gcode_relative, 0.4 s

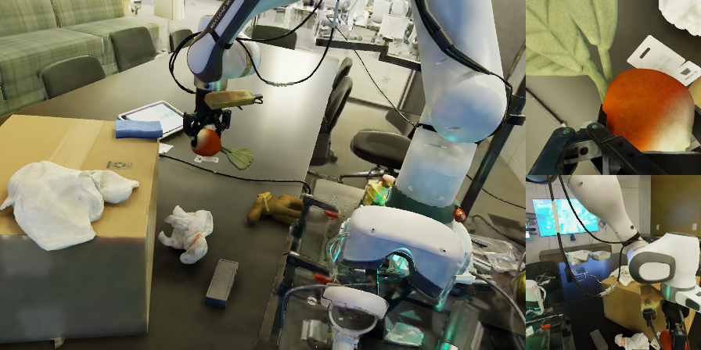R 543 -198 215, -1 1 -100, 56 83 0, 72. Camera 193 678 690, 16 -85 -51, -95 -28 16

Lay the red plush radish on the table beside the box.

G91 G1 X7.0 Y-37.3 Z-94.5 A-0.2 B0.0 C-4.8 S31.8
